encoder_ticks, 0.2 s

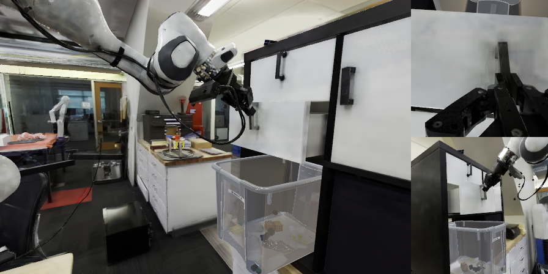R joints -25 -12 27 -124 -5 162 7, 665 28 533, 75 -8 -66, 4 100 -8, 14. Camera 227 -454 542, 49 86 -15, 87 -49 2
1758,1907,2356,633,1988,3894,2132,14

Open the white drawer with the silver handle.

1780,1876,2336,606,2016,3885,2097,0
